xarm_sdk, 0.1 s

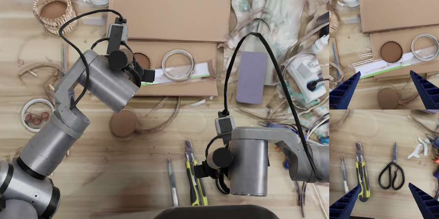R 265 -131 97, 16 2 -99, 13 -99 0, 102. L 515 113 128, 46 -7 -88, -16 -99 -1, 102. Camera 133 25 1136, 26 -1 -97, -4 -100 0
right.set_servo_cartesian([265.0, -131.2, 97.3, 180.0, -9.5, 7.2])
right.set_gripper_position(840)
left.set_servo_cartesian([515.4, 112.7, 128.3, -179.6, -27.8, -9.5])
left.set_gripper_position(839)

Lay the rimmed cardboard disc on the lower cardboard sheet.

finish()
